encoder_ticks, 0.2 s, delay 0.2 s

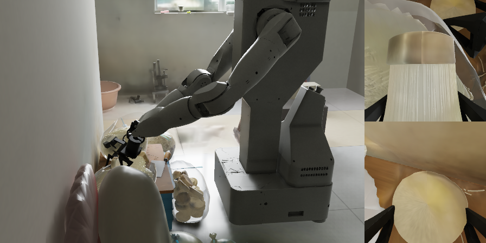R joints -39 5 27 16 -22 -9 13, 761 36 30, 62 42 -66, 37 -90 -23, 75. L joints 54 35 -87 -69 87 39 -14, 668 154 110, 32 -21 -93, -38 -92 8, 67. Camera 552 1806 921, -8 -94 -34, -100 9 0
1603,2110,2360,2228,1803,1950,2191,75,2660,2451,1061,1268,3036,2491,1888,67

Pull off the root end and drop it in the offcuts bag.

1597,2116,2362,2217,1801,1955,2196,41,2672,2451,1041,1268,3050,2481,1887,41
